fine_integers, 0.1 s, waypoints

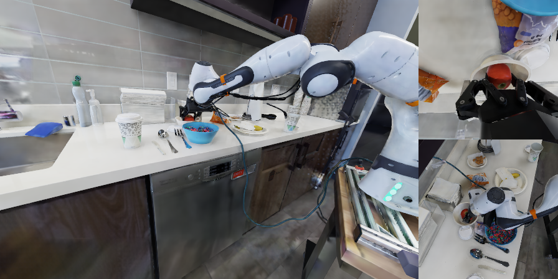R 876 143 44, 45 -19 -87, 41 91 1, 63. Camera 249 741 259, 57 -74 -36, -77 -63 8
87638,14273,4422,5564,25801,-1264,6305

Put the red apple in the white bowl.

87817,14330,4477,5543,25706,-1564,5027
